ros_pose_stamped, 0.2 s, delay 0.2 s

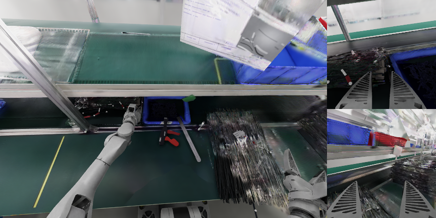R 254 -500 293, 70 -70 -14, -71 -70 0, 119. L 721 271 83, 88 -5 -48, -12 -99 -11, 51. Camera 160 149 830, 58 -8 -81, -6 -100 6
right_pose: {position: {x: 0.2542, y: -0.4995, z: 0.2926}, orientation: {x: 0.698, y: -0.291, z: 0.603, w: 0.253}}
right_gripper: {position: 0.1189}
left_pose: {position: {x: 0.7205, y: 0.2714, z: 0.0826}, orientation: {x: -0.855, y: 0.080, z: -0.512, w: 0.016}}
left_gripper: {position: 0.0509}

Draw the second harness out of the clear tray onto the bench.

right_pose: {position: {x: 0.2544, y: -0.4993, z: 0.2927}, orientation: {x: 0.698, y: -0.291, z: 0.603, w: 0.253}}
left_pose: {position: {x: 0.7666, y: 0.2710, z: 0.0625}, orientation: {x: -0.853, y: 0.076, z: -0.516, w: 0.018}}
left_gripper: {position: 0.0504}
